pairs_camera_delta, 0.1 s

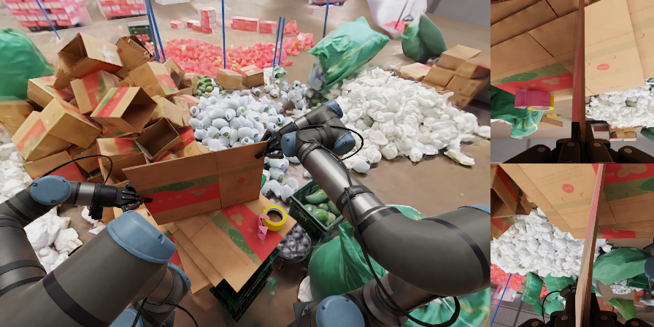R 48 -36 802, -82 49 30, 32 82 -47, 14. L -371 138 799, 77 20 61, -33 -70 63, 5. Camera 1645, 1 -68 -73

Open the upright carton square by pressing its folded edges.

R: position x=+0 y=+0 z=+0 grip=-14 | L: position x=+0 y=+0 z=+0 rotation rx=+0.1 ry=+0.0 rz=+0.0 grip=-5
